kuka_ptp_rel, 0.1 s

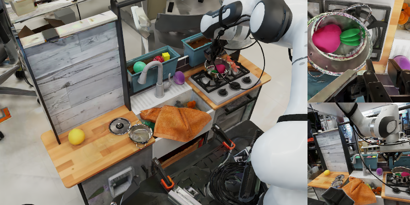R joints -39 57 12 -78 -4 144 -37, 679 -357 161, 19 3 -98, -13 99 1, 27. Camera -83 422 992, 59 -36 -72, -52 -85 0

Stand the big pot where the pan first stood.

PTP_REL {A1 -0.03, A2 0.03, A3 0.00, A4 0.02, A5 0.00, A6 -0.02, A7 -0.14}
GRIP(28.2)
